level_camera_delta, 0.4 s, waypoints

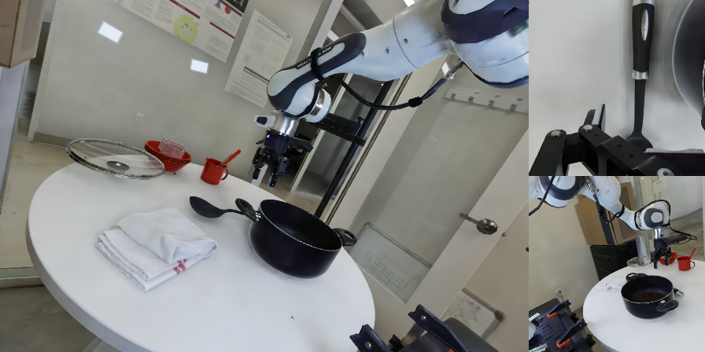R 81 208 766, 7 99 -12, 52 -13 -84, 88. Camera 336, 10 23 97, 92 -40 0

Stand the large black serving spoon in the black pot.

R430509451502502502500
